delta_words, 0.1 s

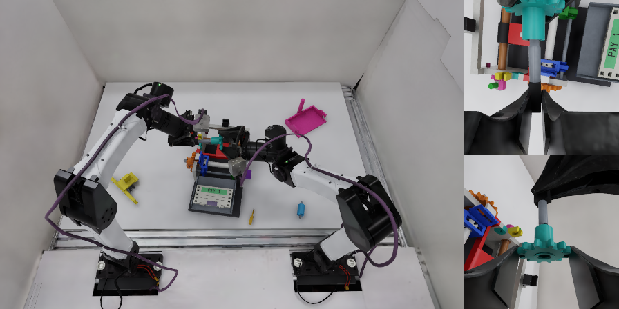R -33 723 494, -97 14 19, -6 -93 36, 56. L -123 728 499, 67 74 11, 0 15 -99, 12. Camera 946, 0 85 53, 100 0 0

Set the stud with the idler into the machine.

R down 1 tipaway 0 close 41 L right 7 up 1 away 1 tipleft 1 close 12
